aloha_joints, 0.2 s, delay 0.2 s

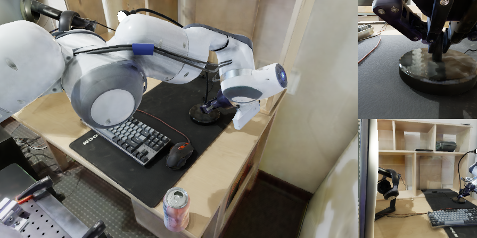R joints -25 70 5 -52 41 104 -123, 737 -118 48, 10 71 -70, 99 -14 0, 15. Camera 88 -468 616, 61 45 -65, 59 -81 -1
[-0.434, 1.215, 0.085, -0.916, 0.719, 1.810, -2.139, 0.17]

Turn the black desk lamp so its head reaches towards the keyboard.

[-0.442, 1.189, 0.080, -0.951, 0.724, 1.815, -2.147, 0.85]
